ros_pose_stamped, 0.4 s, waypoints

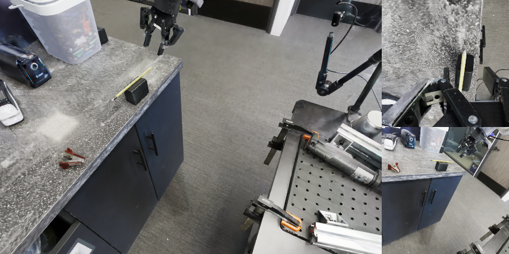R 806 -112 133, 22 36 -91, -97 6 -22, 46. Camera 400 382 535, 30 -54 -79, -87 -49 0
pose: {position: {x: 0.8062, y: -0.1118, z: 0.1331}, orientation: {x: -0.683, y: 0.697, z: 0.052, w: 0.211}}
gripper: {position: 0.0457}

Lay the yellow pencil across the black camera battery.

pose: {position: {x: 0.7937, y: -0.1086, z: 0.1400}, orientation: {x: -0.684, y: 0.698, z: 0.062, w: 0.203}}
gripper: {position: 0.0840}
